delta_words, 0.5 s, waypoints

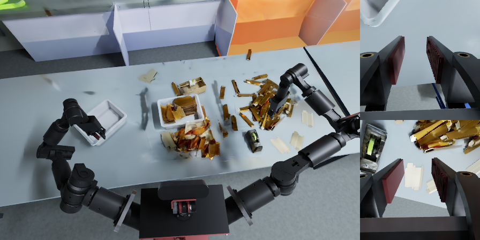R 584 1048 612, 26 96 5, 75 -24 62, 39. L -474 1082 473, 2 100 0, 100 -2 6, 29. Camera 1313, 0 88 48, 100 0 0

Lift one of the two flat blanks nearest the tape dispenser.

R right 107 down 38 near 69 tipnear 2 cw 5 tipleft 9 open 1 L open 1
